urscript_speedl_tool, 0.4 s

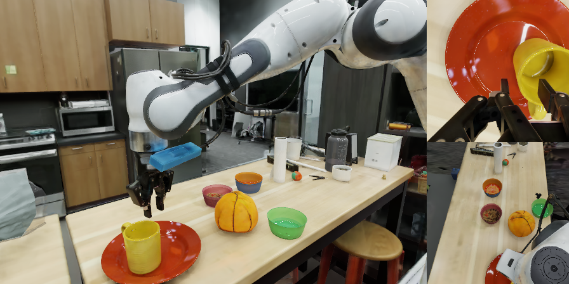R -158 323 580, 0 100 1, -55 0 -83, 40. Camera 463, 0 24 97, 100 2 0

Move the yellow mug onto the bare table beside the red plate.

speedl(in_tool([0.000, -0.001, 0.000, 0.00, 0.00, 0.00]), a=5)
rq_move(140)
